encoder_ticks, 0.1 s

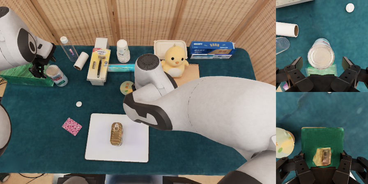R joints 12 11 15 -140 -8 149 20, 430 -30 88, -1 -2 -100, -53 -85 3, 59. L joints 7 15 12 -123 -5 137 78, 534 435 147, -1 0 -100, -98 18 1, 85. Camera 157 -3 856, 37 1 -93, 6 -100 1
2186,2178,2214,460,1961,3743,2272,59,2127,2216,2186,648,1995,3609,2934,85

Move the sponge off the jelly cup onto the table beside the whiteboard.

2167,2095,2207,353,2025,3787,2307,19,2127,2216,2186,648,1995,3609,2934,85
